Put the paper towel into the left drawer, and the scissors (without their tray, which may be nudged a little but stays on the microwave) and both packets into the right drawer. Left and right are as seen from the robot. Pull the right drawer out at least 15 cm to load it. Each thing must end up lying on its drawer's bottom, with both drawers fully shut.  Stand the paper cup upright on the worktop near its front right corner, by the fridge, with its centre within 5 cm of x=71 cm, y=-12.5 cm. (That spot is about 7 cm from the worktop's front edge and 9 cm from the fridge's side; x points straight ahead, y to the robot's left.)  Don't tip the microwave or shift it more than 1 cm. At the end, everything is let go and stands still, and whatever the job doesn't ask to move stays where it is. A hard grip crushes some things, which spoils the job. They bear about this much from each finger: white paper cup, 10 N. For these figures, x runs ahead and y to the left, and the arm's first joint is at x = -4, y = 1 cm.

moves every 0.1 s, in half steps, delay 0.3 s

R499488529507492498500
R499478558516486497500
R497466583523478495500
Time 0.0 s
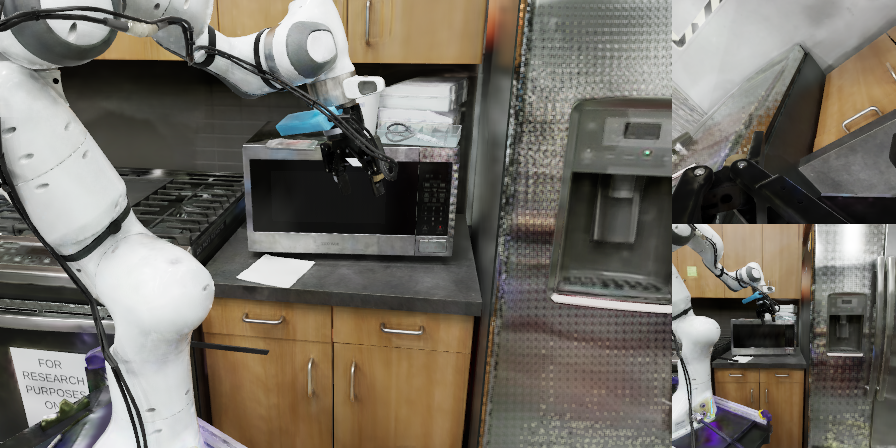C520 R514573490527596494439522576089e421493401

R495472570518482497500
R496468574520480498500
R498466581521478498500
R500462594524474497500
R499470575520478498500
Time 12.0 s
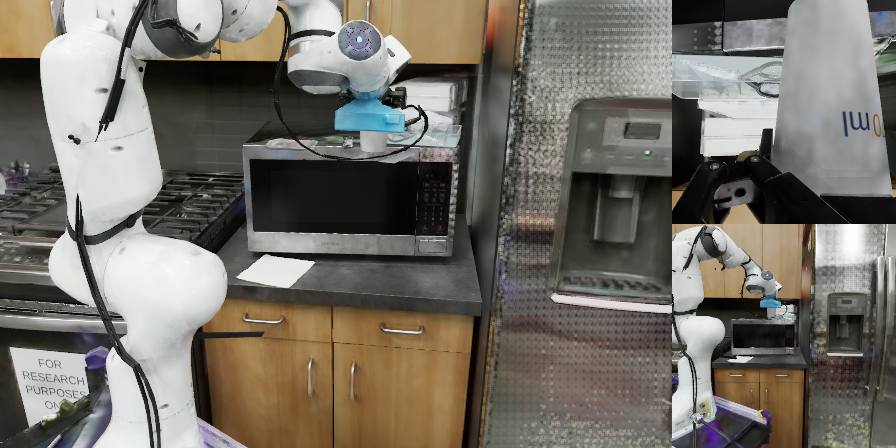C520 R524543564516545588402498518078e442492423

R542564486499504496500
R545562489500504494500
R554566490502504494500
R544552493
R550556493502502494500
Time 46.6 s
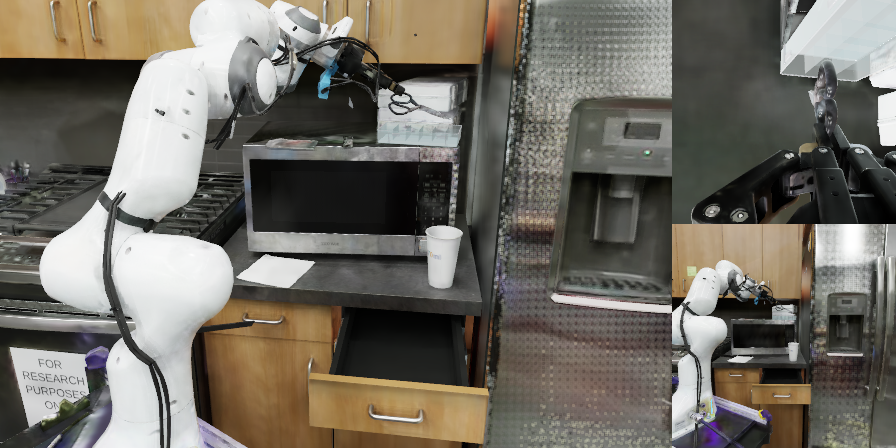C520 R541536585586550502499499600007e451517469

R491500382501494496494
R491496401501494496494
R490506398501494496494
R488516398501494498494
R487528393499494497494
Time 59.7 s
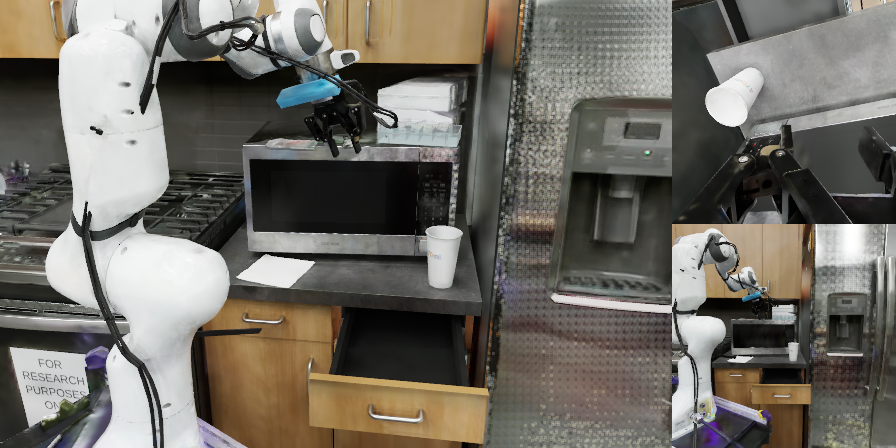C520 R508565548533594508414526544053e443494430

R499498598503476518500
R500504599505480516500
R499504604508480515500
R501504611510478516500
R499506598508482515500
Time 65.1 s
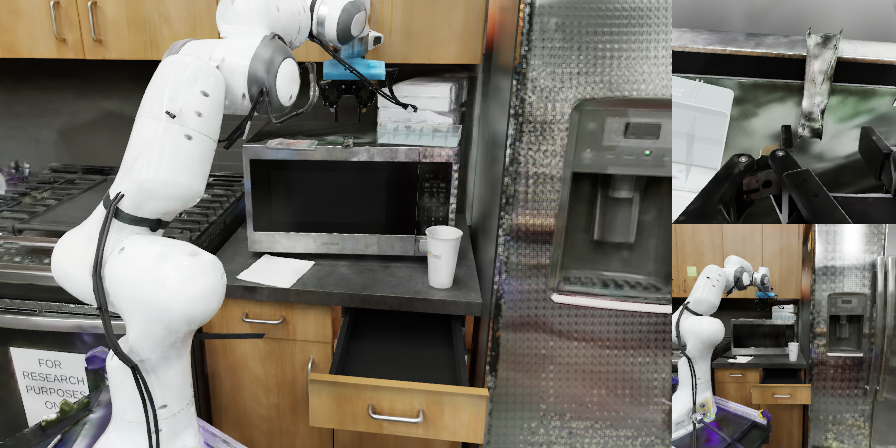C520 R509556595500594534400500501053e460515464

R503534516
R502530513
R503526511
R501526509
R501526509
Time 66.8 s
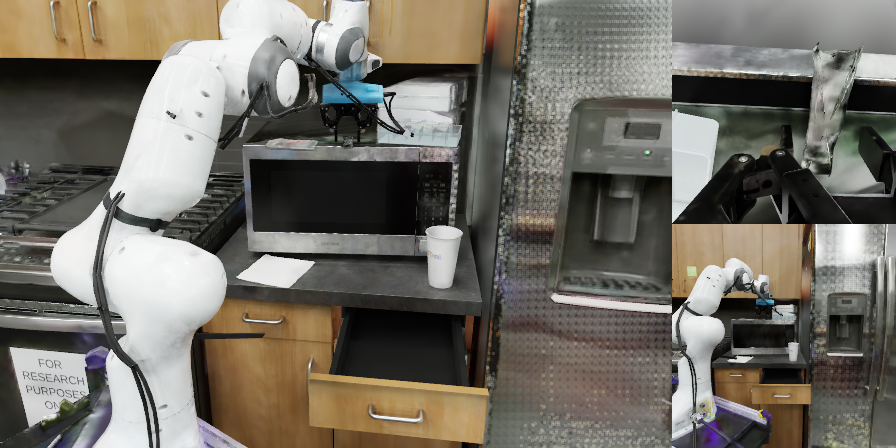C520 R508568597500594534400500502053e460516465

hold
hold
R501500503500502500460
R501500503500502500460
R501500503500500500460
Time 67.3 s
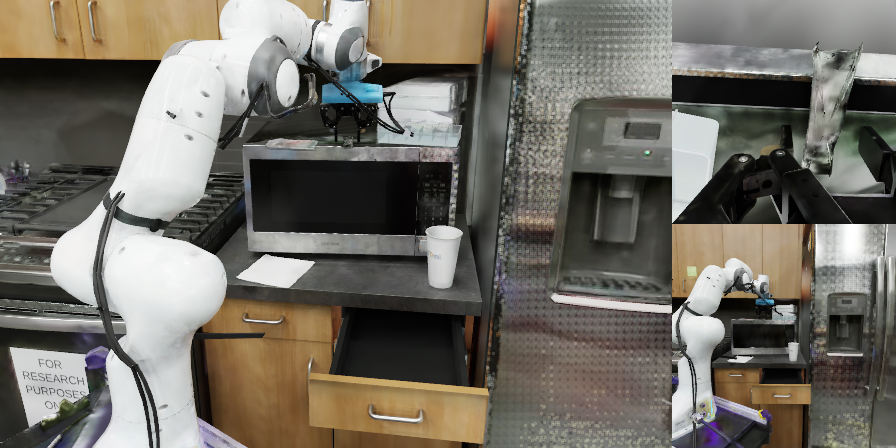C520 R509568597501594534400500502053e460516465

R501500503500500500461
R501500503500500500471
R501500503500500500475
R501500503500500500475
R501500503500500500475
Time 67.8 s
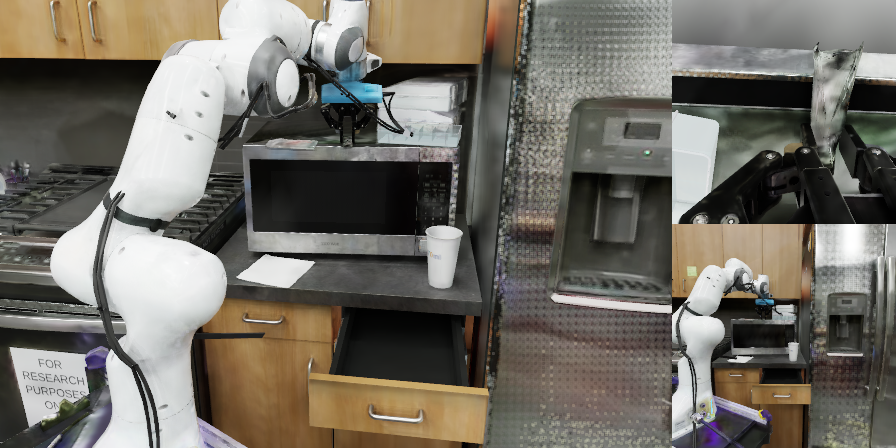C520 R509568597501594534400500503025e460516465

hold
hold
hold
hold
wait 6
R498472485
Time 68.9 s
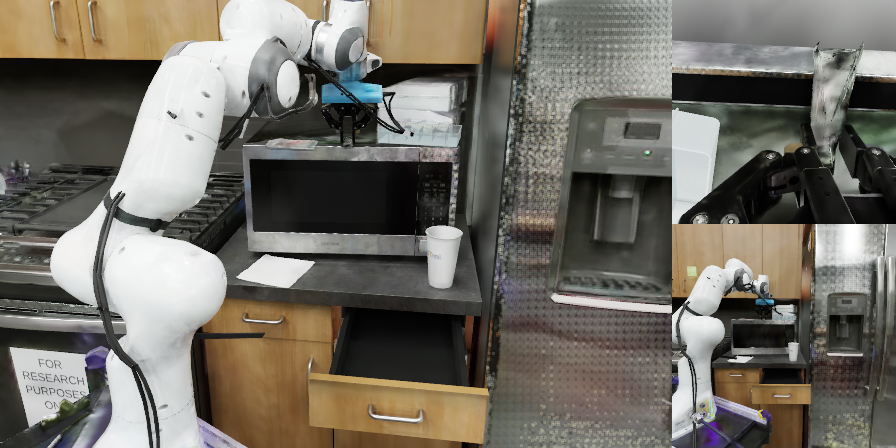C520 R509568598501594534400500503025e460516465

R496446474
R498434447499506504490
R498432420498512508490
R499444410495514509490
R499466391494520513490
R495486381495522517490
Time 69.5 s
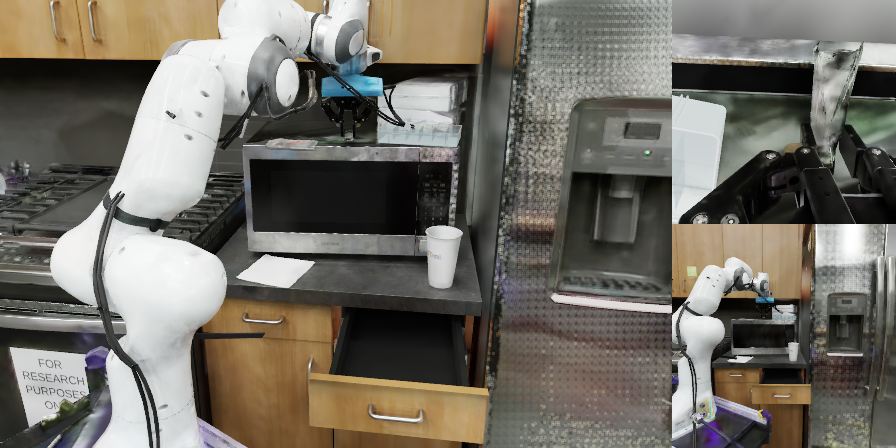C520 R509564597502594535400500504025e460516465

R493500374496526520490
R488504391497520518490
R487508389499522516490
R487512389499526516490
R488516383499528516490
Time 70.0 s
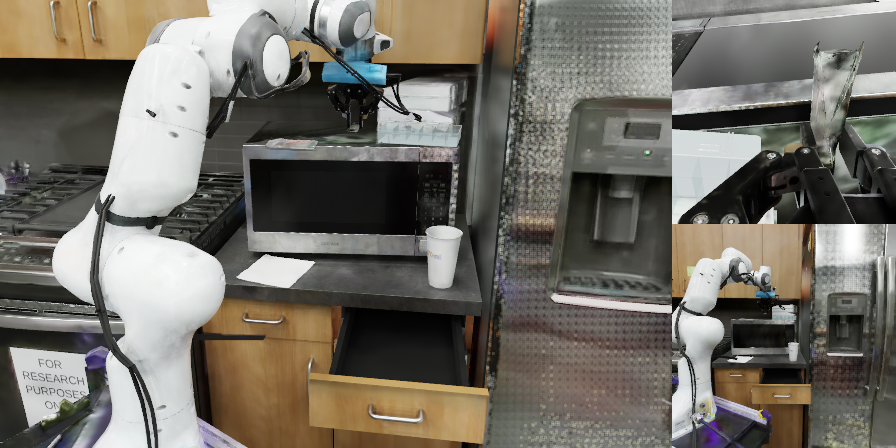C520 R513556582502595532402496518025e458507454

R489512402502524513490
R492524405501526509490
R495538408502528507490
R499552403501532504490
R497546417499526502490
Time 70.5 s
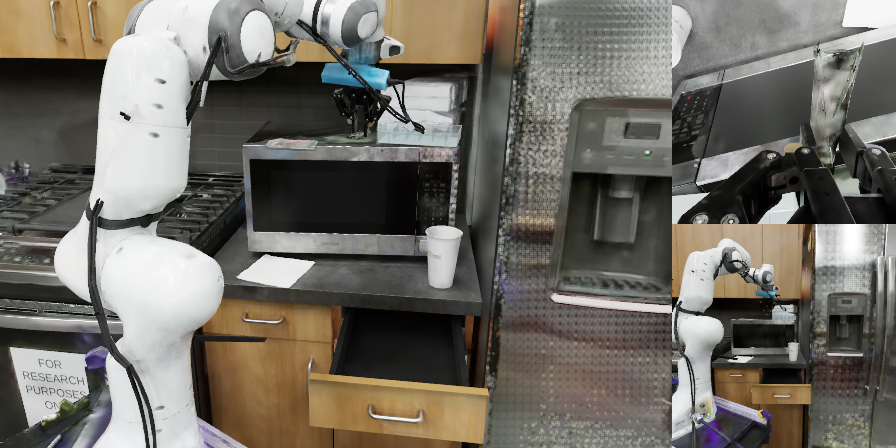C520 R515558568500596529405491531025e454501445

R502552419499526497490
R506558422497528495490
R511568418496530492490
R506556428496524492490
R506558427496524492490
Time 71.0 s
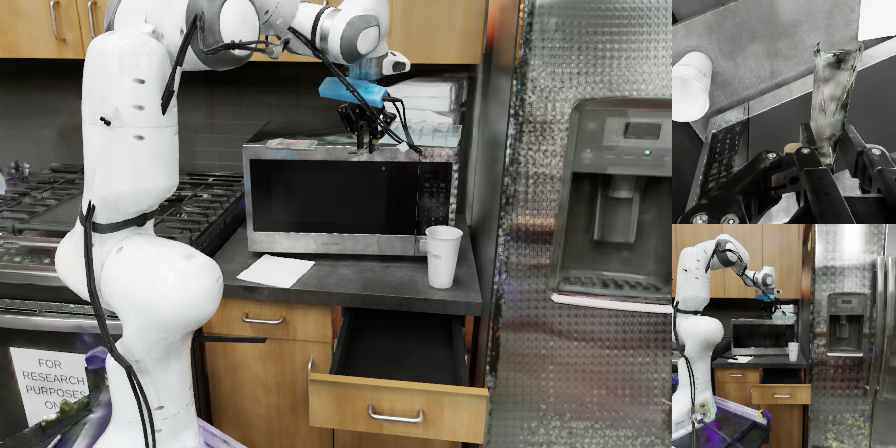C520 R518565556503596527412489547025e451497437

R509558425496526492490
R512564420497530491490
R507552431496524492490
R508554429496526492490
R508556427496528492490
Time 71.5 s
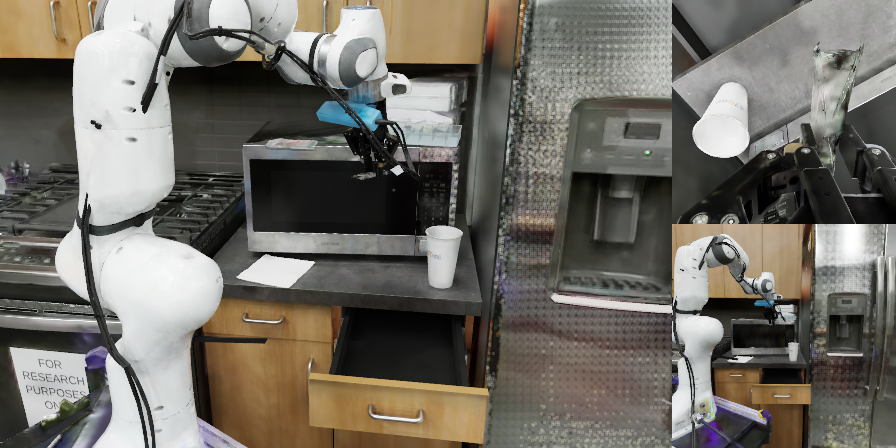C520 R523577546512597521423496563025e449495433

R514564421497530491490
R507552431498524493490
R507554431498524493490
R510556430496526492490
R514562423497530491490
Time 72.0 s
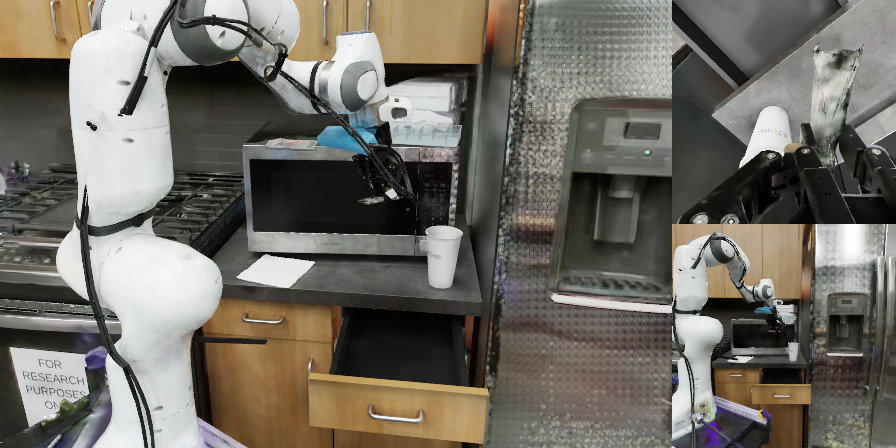C520 R527587537519597514434502575025e449495432

R508552435498524493490
R508556435498524493490
R510560434496526492490
R516570430494530492490
R512560443496522492490
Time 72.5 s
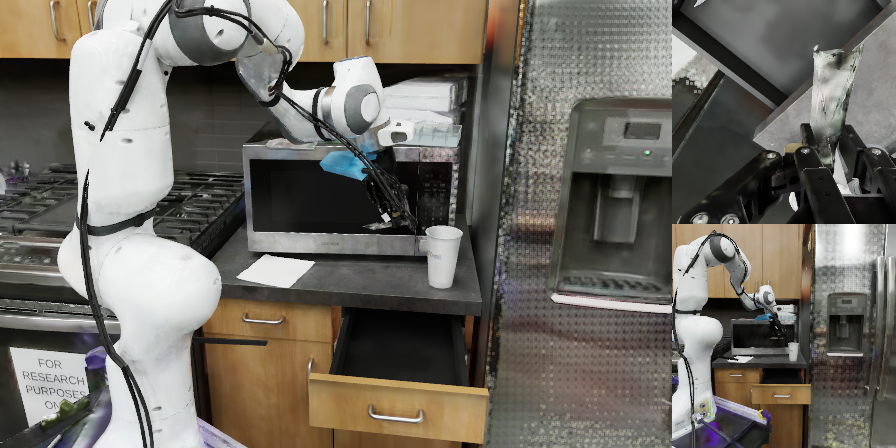C520 R532598527526596507448508585025e449495431

R514564443498524493490
R515568444498526493490
R518574436496528492490
R512564447497522495490
R509570450499522497490
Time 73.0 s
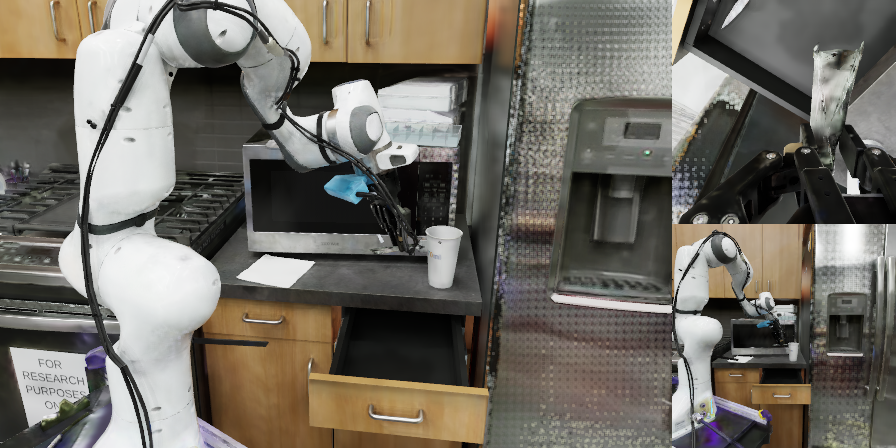C520 R535608517531595498463514592025e451495432

R509574452499524497490
R512582449499526496490
R507570456499520497490
R506578462501518498490
R503582465502518501490
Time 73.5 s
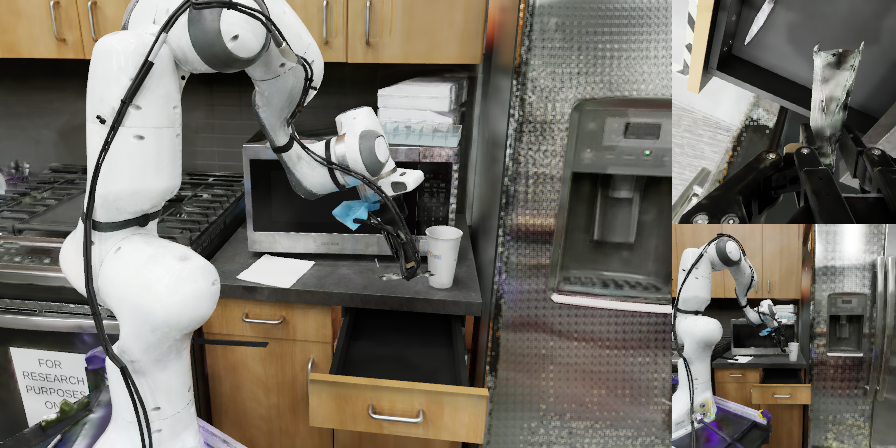C520 R540621508534593488481519596025e455498437

R505592464503520499490
R501578469502516501490
R500582475504516501490
R497584482504516501490
R498592485506516502490
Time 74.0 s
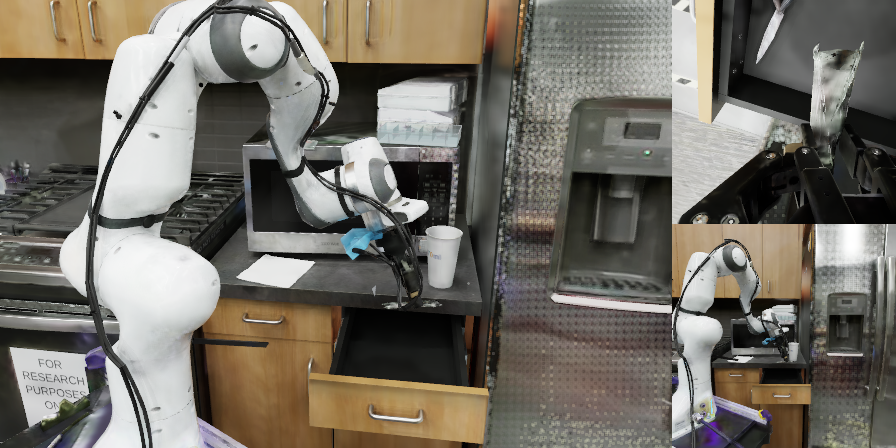C520 R543635502534592483494521598025e461502443

R499578489504512501490
R498582493505512504490
R499586497505512504490
R498590499507512504490
R496580499507510504490
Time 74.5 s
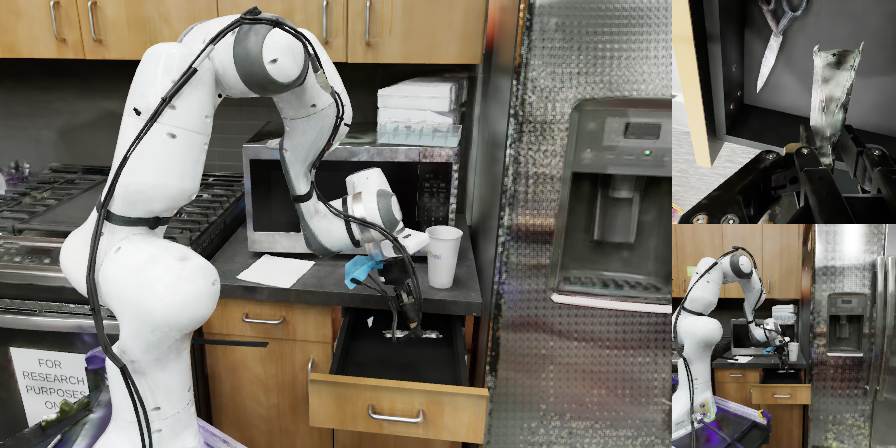C520 R543650498532593480504519598025e467508449

R496574499505508504490
R496564501505508504490
R496554501506506502490
R496546501506506502490
R496538499506504502490
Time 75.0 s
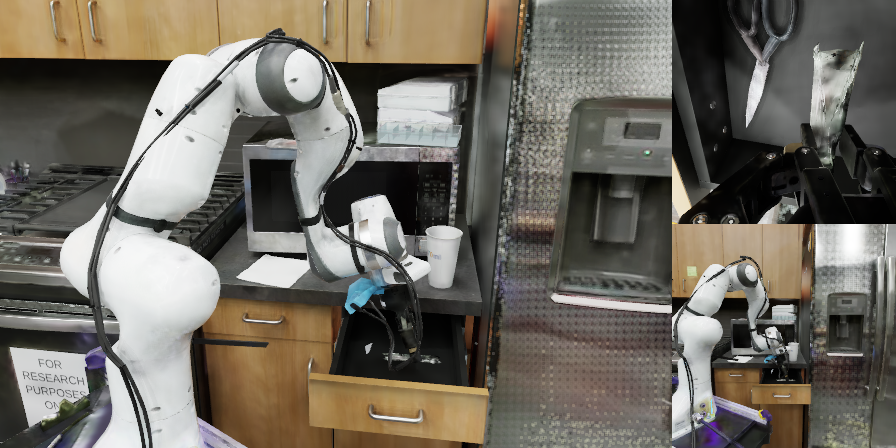C520 R543663498529594480510518598025e472515456

R494532498504504501490
R494526500
R492524500503504503490
R492522500
R490522499503504503490
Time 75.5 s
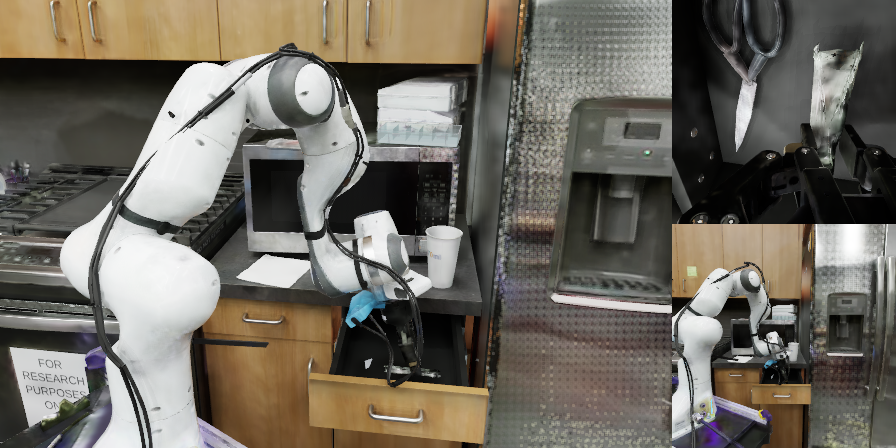C520 R544672498528594481513516598025e476521460

R490518499505504504490
R490512499505502504490
R490508499
R490504497
R491502495
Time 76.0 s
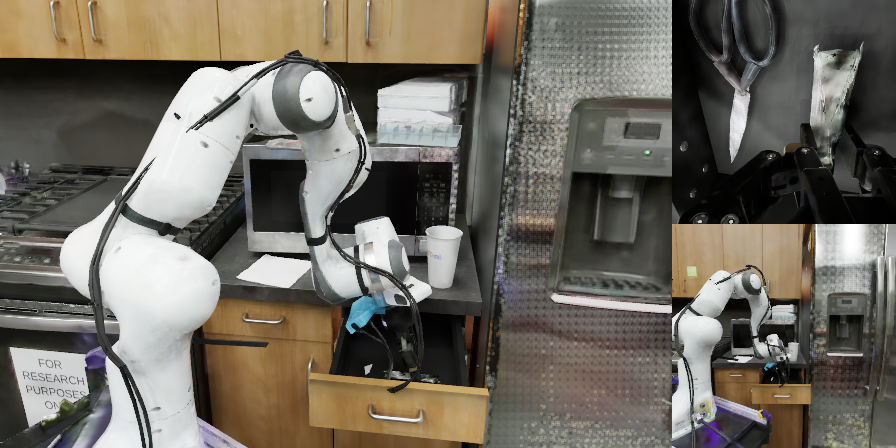C520 R544676498528594481514516598025e477523461

R491502495
R489502495
R490502493
R489500495
R490498497
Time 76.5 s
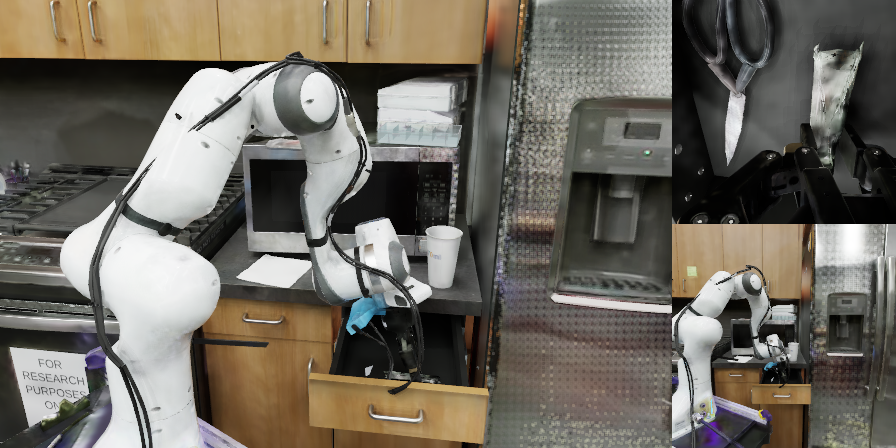C520 R544676499528594482514515598025e477524462

R494496500
R496496501
R496494501
R497494501
R497494501
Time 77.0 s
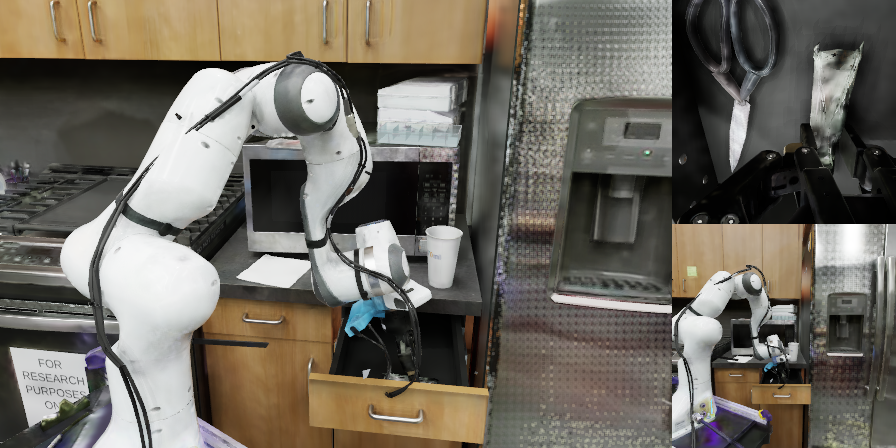C520 R543677498527595482515514598025e478524461

R498494499
R498494499
R499496497
R499496497
hold
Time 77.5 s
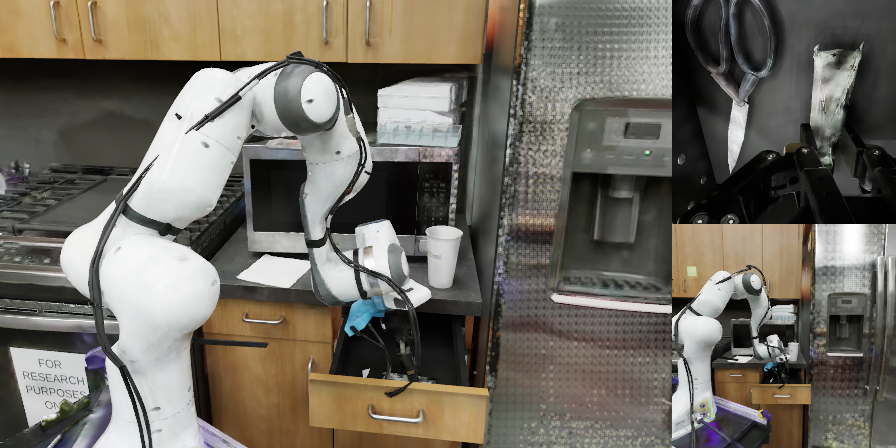C520 R543677498526595483515514598025e477523461

hold
hold
hold
hold
R501502498498502499515
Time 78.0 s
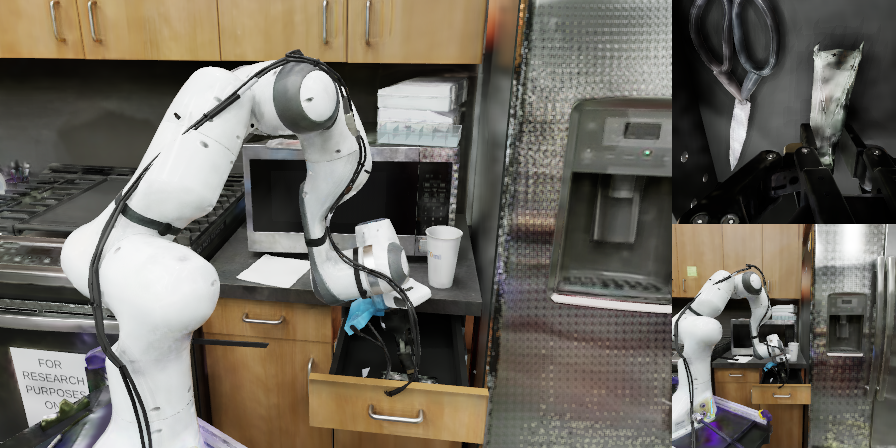C520 R543676498526595483514514598025e477523461

R501502498498502499515
R501502498498502499515
R500502500498502499508
R502500501
hold
hold
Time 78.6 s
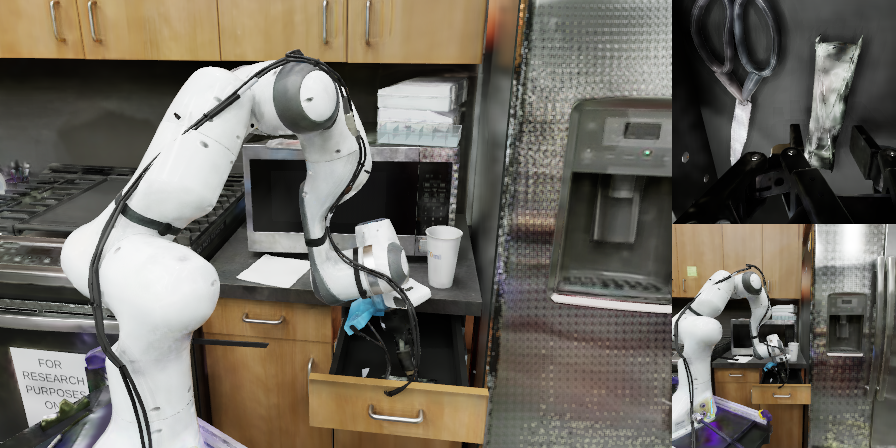C520 R543676498526595483515514598041e477523461

R503500503
R503500503
R503500503
hold
R501454503500500492500
R501408503498500487500
R500364500498500480500
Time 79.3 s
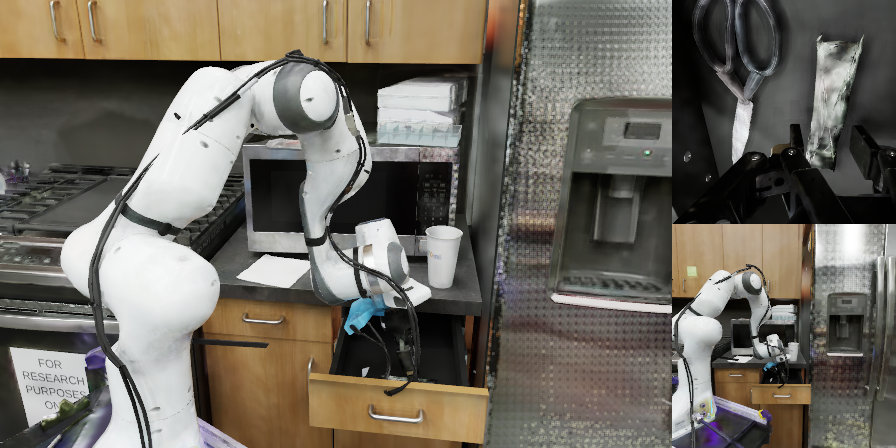C520 R543676498526595482515515598040e477523461

R496334492496498478500
R483324493498498479500
R473326494500498481500
R455338509500498485500
R445350522502498488500
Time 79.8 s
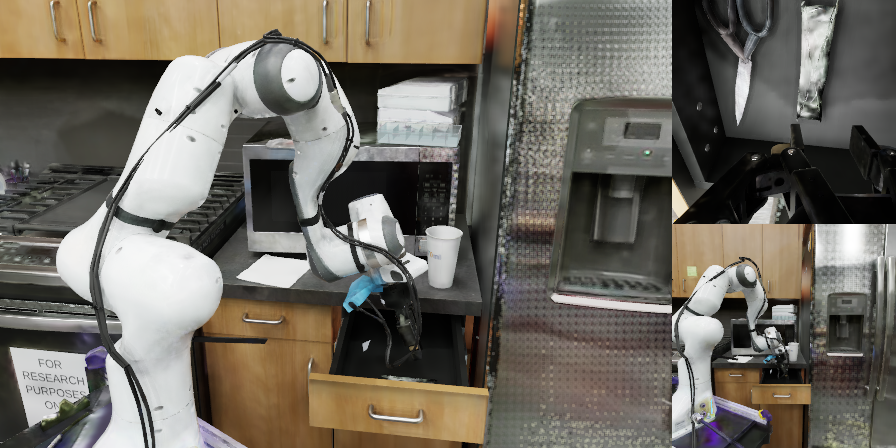C520 R545663501532593481516514598040e471516458

R431368541504498493540
R417384556507498498540
R409396568510500503540
R408404574509498505531
R413404577509498505522
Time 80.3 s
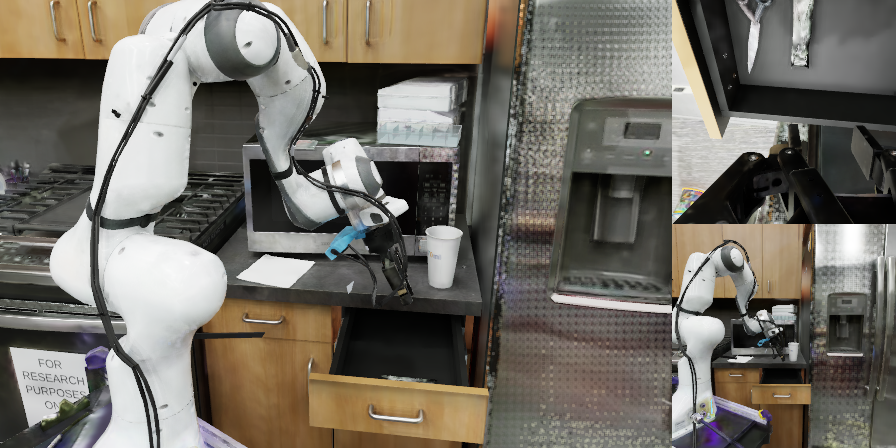C520 R537631507541589481517513598048e456501444

R418402581509498505513
R421402584506498506500
R421400584506496506500
R422400582506496508500
R422400582505496510500
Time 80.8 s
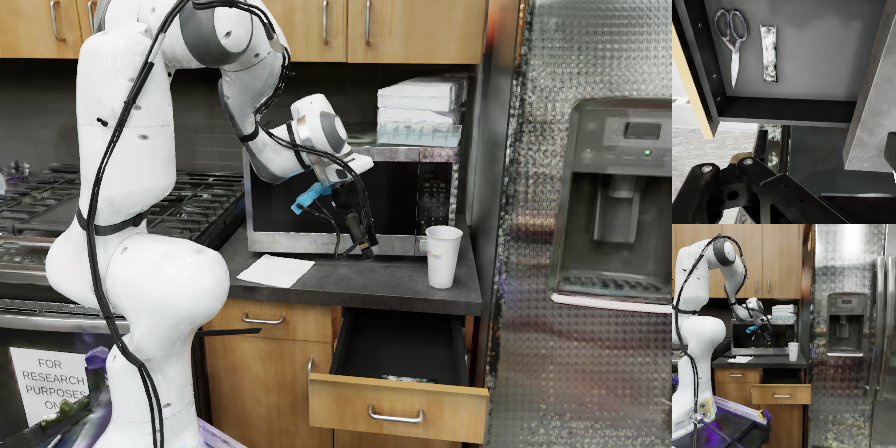C520 R520612522539591486517507598084e448496437

R421400578505496512500
R421400578504496514500
R422400576503496516500
R422398576502498515500
R422398576501498517500
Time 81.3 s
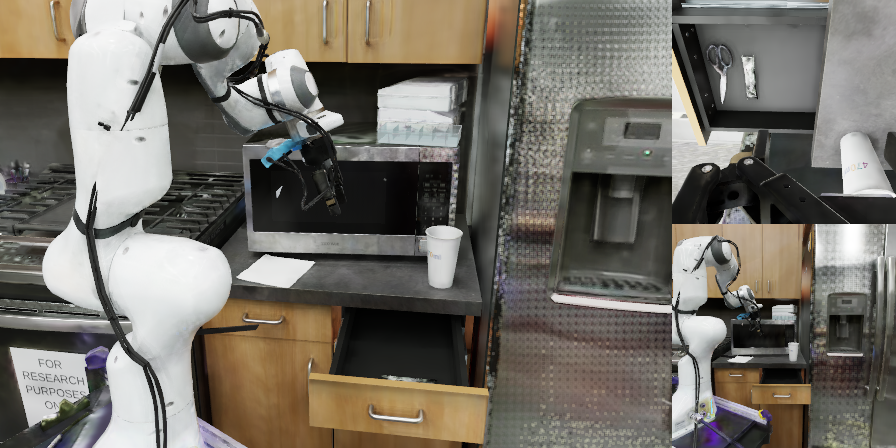C520 R504595535534593490517505598084e443495434

R420400580501498517500
R426406590503498518500
R431412600503498516500
R451432608505498510500
R471448612505498506500
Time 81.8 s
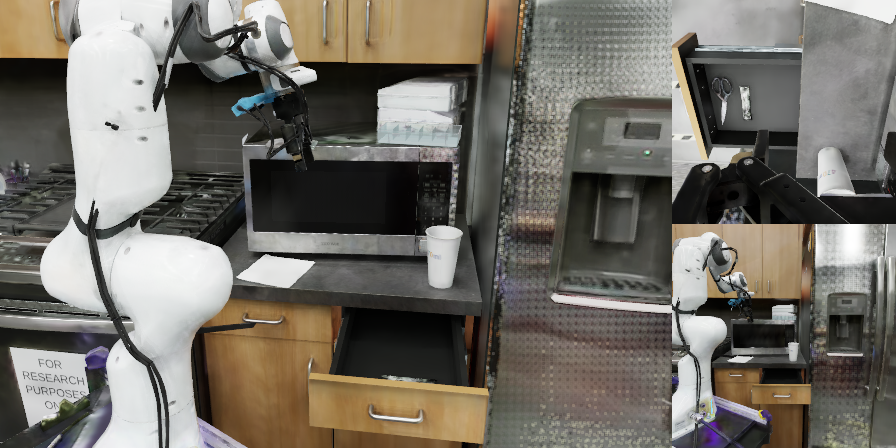C520 R483572547524597492516504599084e441495436

R485462615506500502500
R498482594
R507490599507504498500
R515492605510506495500
R517490612513506493500
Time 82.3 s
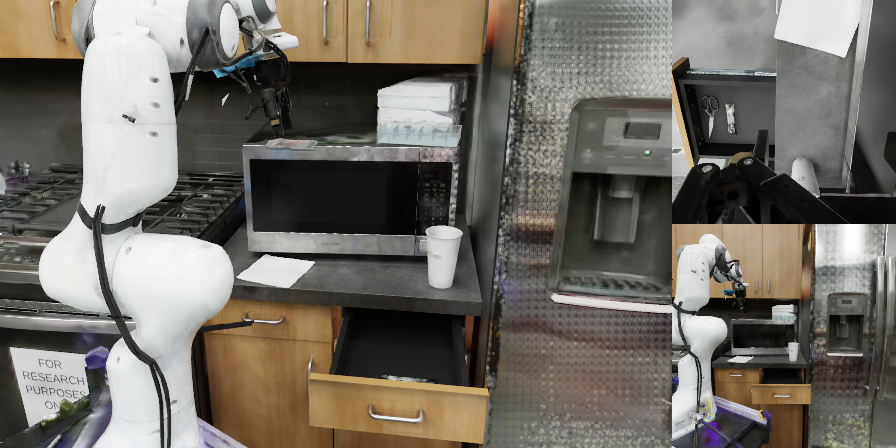C520 R472558560519598495513502599084e441498444

R519494598511506491500
R524500591510506488500
R531504583508506488500
R532504577508506488500
R533506569506506487500
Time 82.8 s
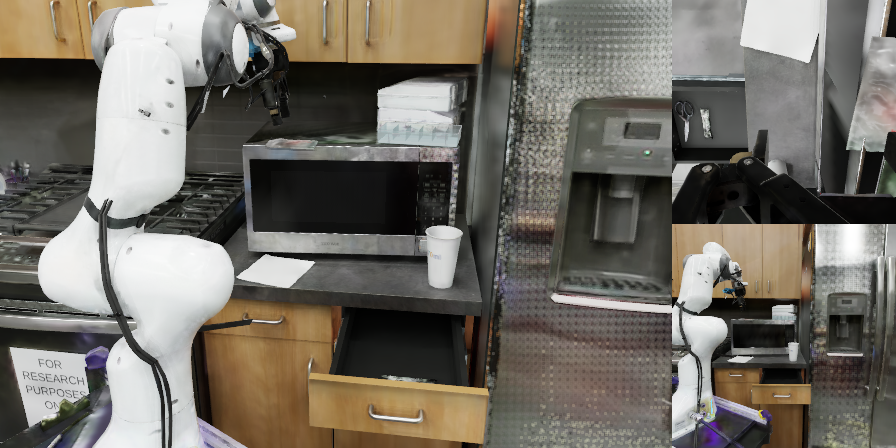C520 R470553575519598501513496599084e442504456

R531506560506506487500
R529506553505506489500
R529506549505504489500
R528506544505504489500
R529508543505504489500
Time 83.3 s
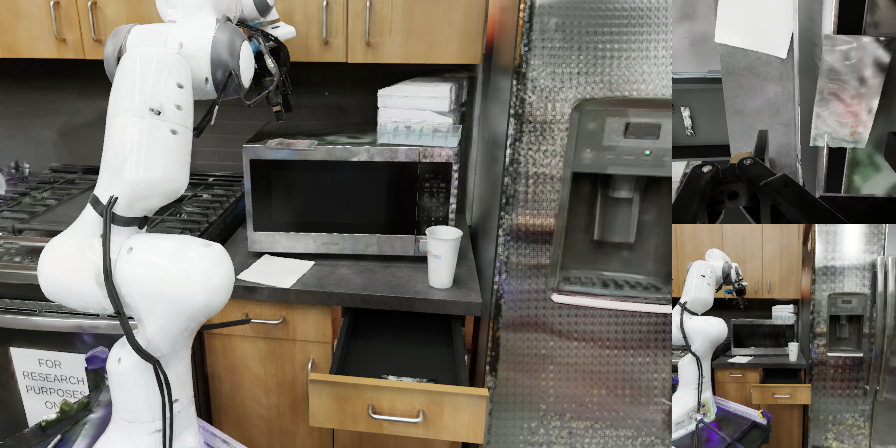C520 R471552584521598505513492599084e443510464

R529510543504504489500
R527510536504506489500
R526512531503506490500
R526512525503506490500
R527512521503504490500
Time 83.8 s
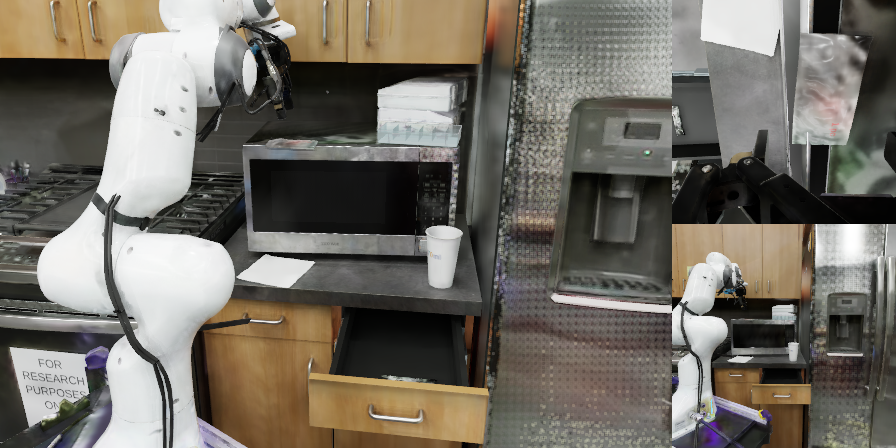C520 R472552588523597507513490599084e443513467

R526510519500504492500
R526510519500504492500
R522512517502504492500
R515510513502504494500
R508506509
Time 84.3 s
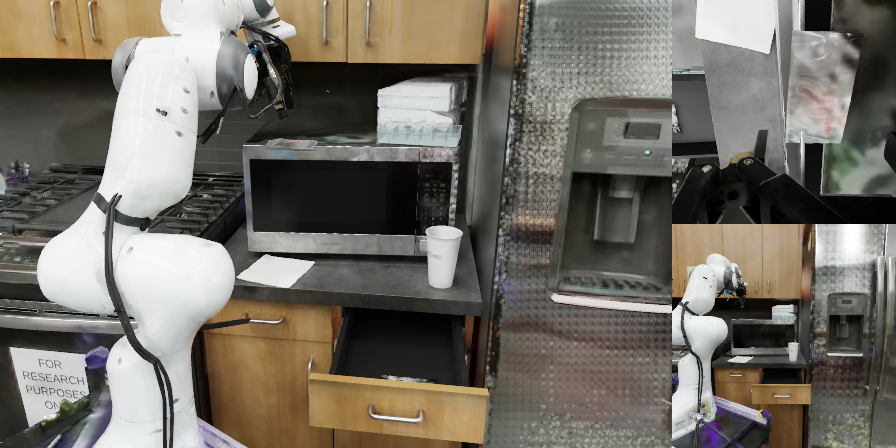C520 R473552590524597507513489599084e443515469

R502498507
R501494504
R501494503
hold
hold
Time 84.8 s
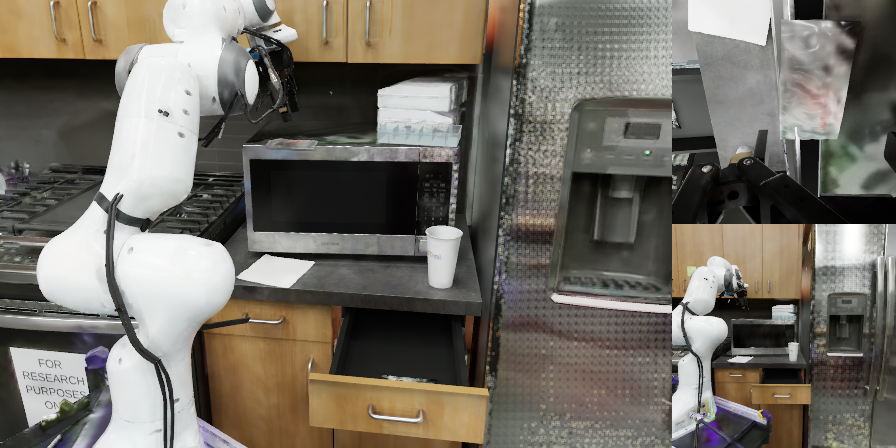C520 R475554591527596507515489598084e443517471

hold
hold
R499502497
R499502497
R499502497
R499502497
R499502497
R499502497
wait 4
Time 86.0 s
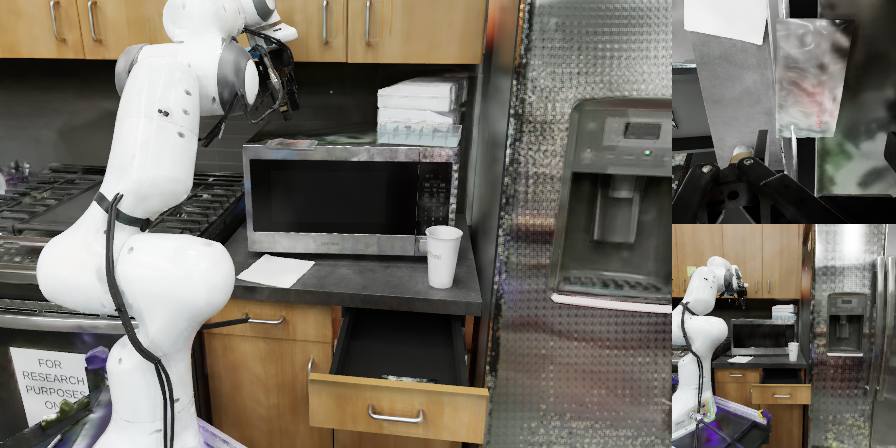C520 R475553592528596508515488598084e443517471

hold
R501520498
R504542501
R506558502
R506562500
R506550495
R502538492
R501528490
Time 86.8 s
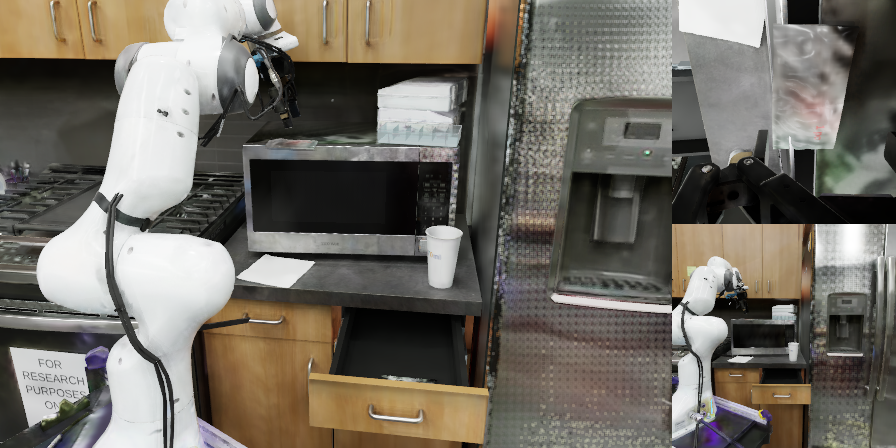C520 R475559593528596508514488598084e443516470

R499522489
R499516489
R499514489
R500514492
R500514492
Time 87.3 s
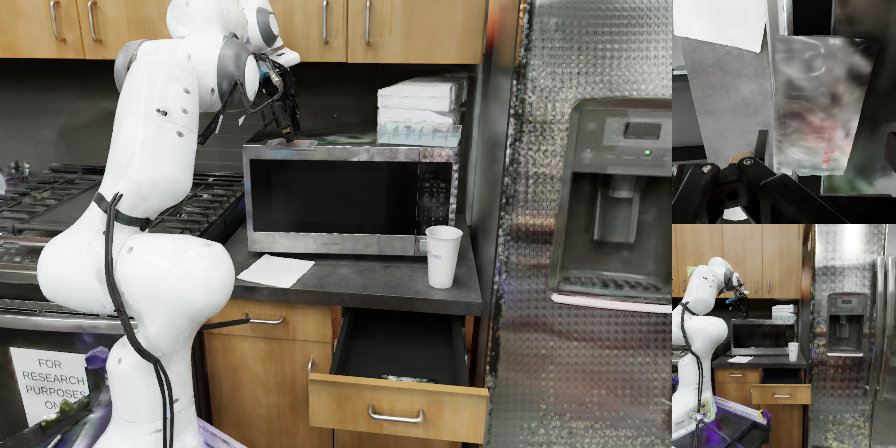C520 R476567593527596508514488598084e443515469

R500516492
R500510492
R502504494
R502498494
R501496496
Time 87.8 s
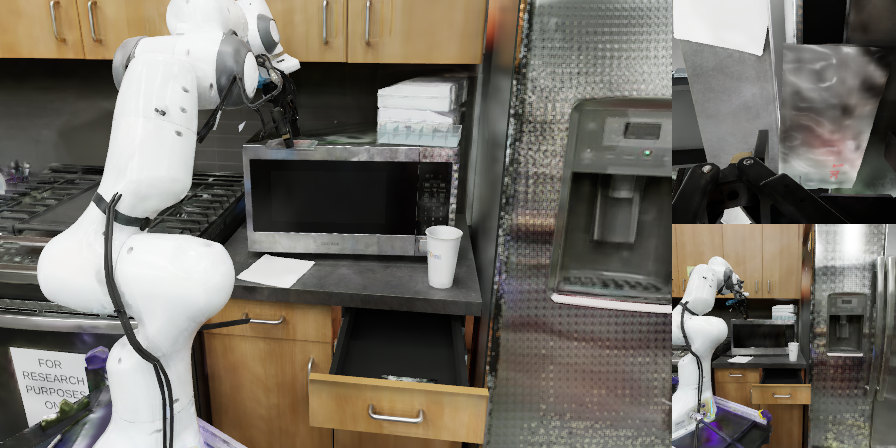C520 R476570593527596508514488598084e443514468

R501496496
R501496498
R501496498
R501498498500500500460
R500500500500500500460
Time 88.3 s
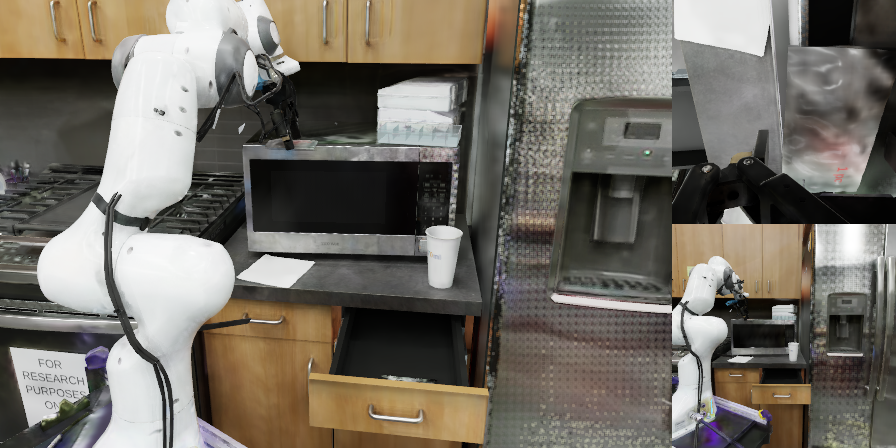C520 R476571592527596508514488598084e443513467

R500500500500500500460
R499500502500500500460
R499500502500500500460
R499502502500500500460
R499502502500500500460
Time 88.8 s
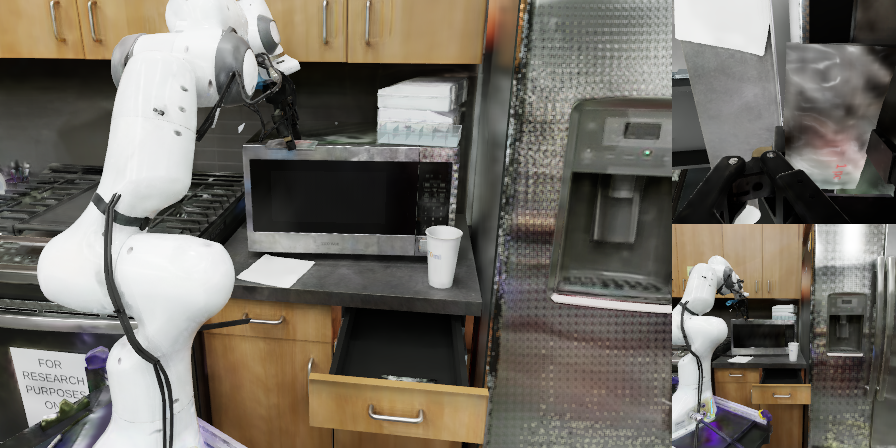C520 R476570592527596508515488598062e443513467

R499502502500500500460
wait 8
R499474491
R498448480
R508438454497500503490
R516434428496500507490
R521444419493498510490
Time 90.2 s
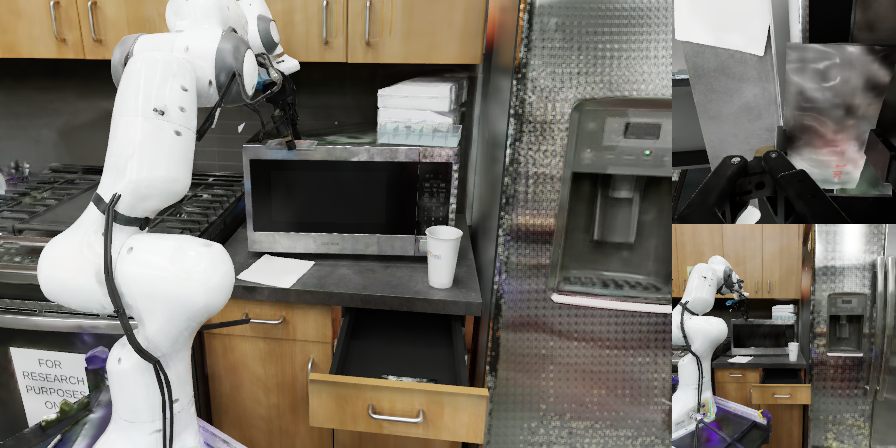C520 R476570592527596508515488598060e443513466

R524466405489496513490
R525484395488496517490
R525496388488496519490
R514500408491494516490
R517508411493494515490
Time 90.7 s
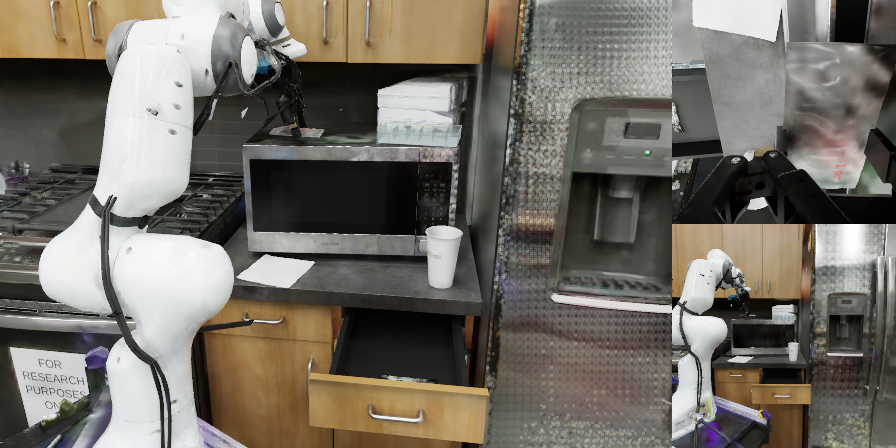C520 R480561583525596507517489598060e444508460

R519516412496494513490
R529522408498494514490
R523516427500494513490
R529526434503494509490
R532536439506496508490
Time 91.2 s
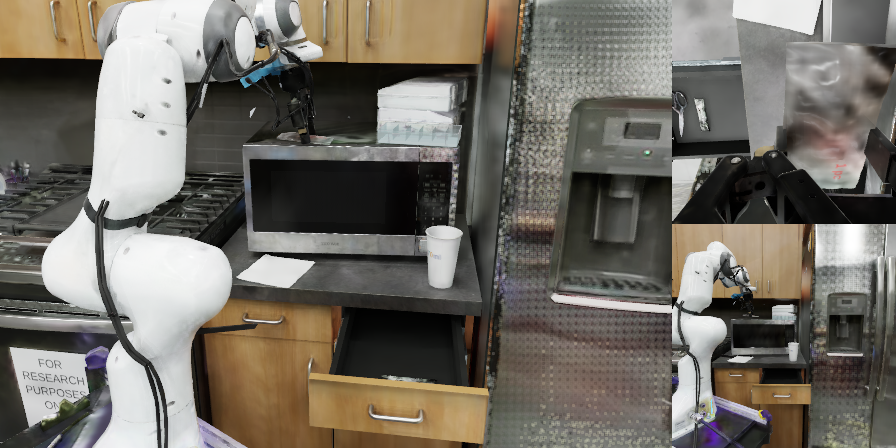C520 R486562570520598502517494598060e445502451

R539550437506496506490
R529538448506496506490
R531540447506496506490
R533542449508494507490
R540550446511494505490
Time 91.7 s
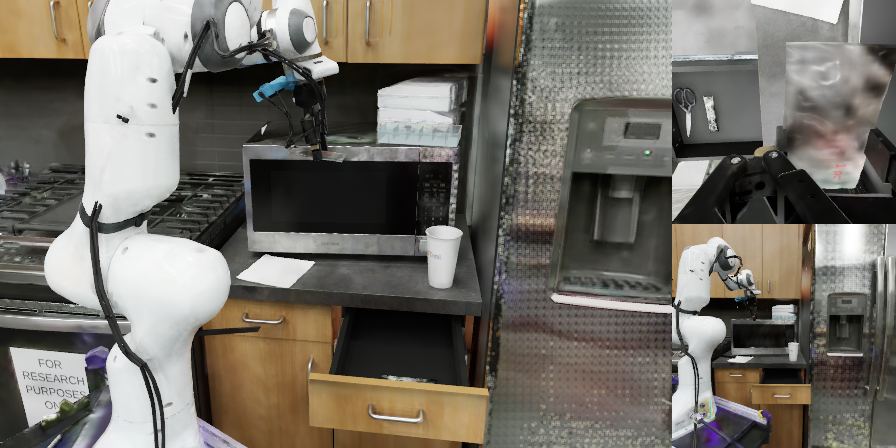C520 R493571559517599503517495598060e445498442

R531536455508496507490
R534538452509496505490
R534538452509496505490
R541546450511496505490
R532534458509496505490
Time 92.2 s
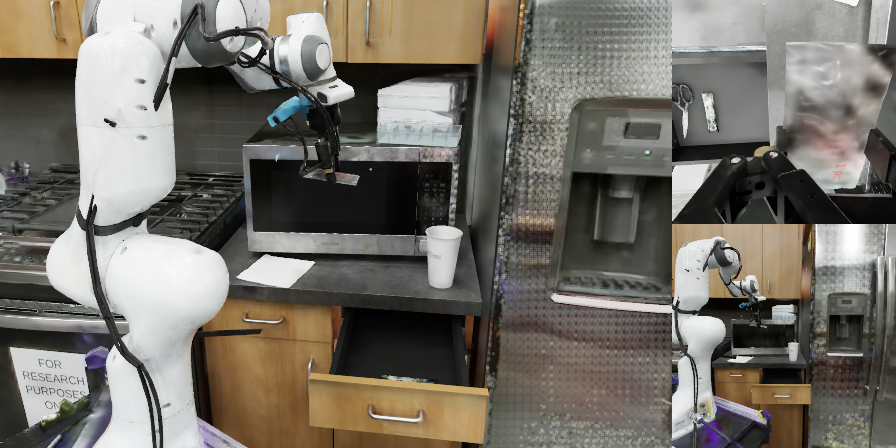C520 R501581551516598505517492598060e445496437

R535536456509496505490
R537538457509496505490
R542546452511496504490
R535532461510496503490
R538534458510496503490
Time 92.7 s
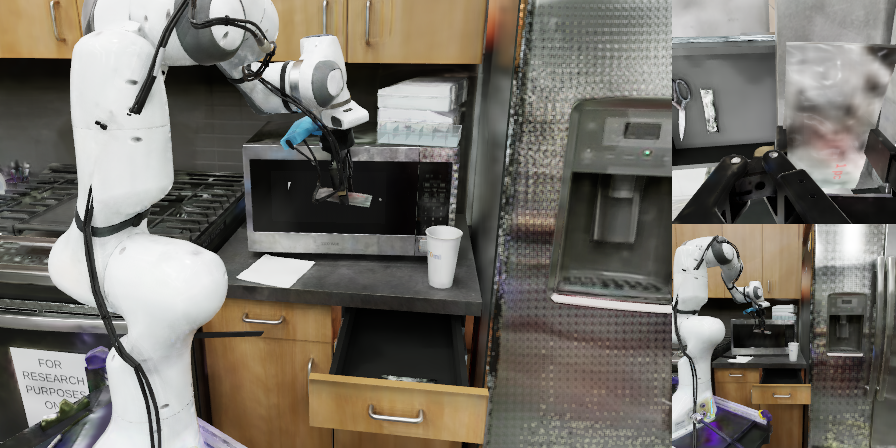C520 R508591544516598509516488598060e446495434

R538536458510496503490
R546542454511496504490
R537530463510498503490
R541534463508498502490
R543538463508498502490
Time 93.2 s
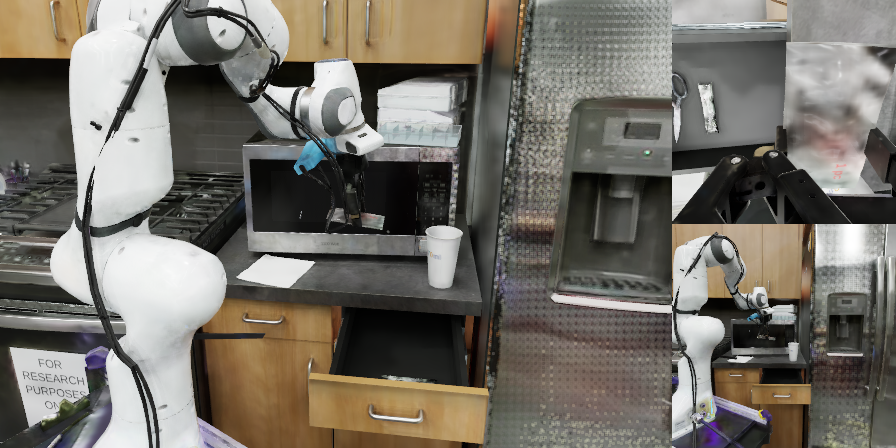C520 R515602537516598513516485598060e447495433

R551548459510496503490
R545538470508496502490
R549544469508498502490
R551550472508498500490
R556560469508498500490
